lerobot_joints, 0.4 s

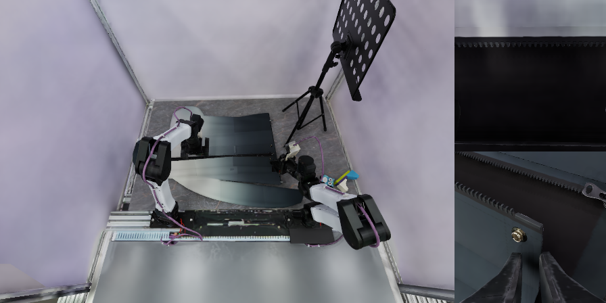R joints 14 63 7 36 -19 9, 265 -171 74, 77 55 -33, 48 -83 -26, 11. L joints -17 107 73 -53 -3 -18, 299 215 44, 6 3 -100, 2 -100 -3, 87. Camera -174 23 944, 50 3 -87, 1 -100 -3
{"right_j1.pos": 14.0, "right_j2.pos": 62.9, "right_j3.pos": 6.9, "right_j4.pos": 35.8, "right_j5.pos": -19.5, "right_j6.pos": 8.5, "right_grip.pos": 13, "left_j1.pos": -16.5, "left_j2.pos": 106.6, "left_j3.pos": 73.0, "left_j4.pos": -52.9, "left_j5.pos": -3.0, "left_j6.pos": -17.5, "left_grip.pos": 100}

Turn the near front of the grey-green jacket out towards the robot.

{"right_j1.pos": 14.4, "right_j2.pos": 63.3, "right_j3.pos": 7.3, "right_j4.pos": 35.7, "right_j5.pos": -18.4, "right_j6.pos": 9.1, "right_grip.pos": 0, "left_j1.pos": -16.3, "left_j2.pos": 102.9, "left_j3.pos": 73.2, "left_j4.pos": -51.9, "left_j5.pos": -3.5, "left_j6.pos": -18.3, "left_grip.pos": 100}
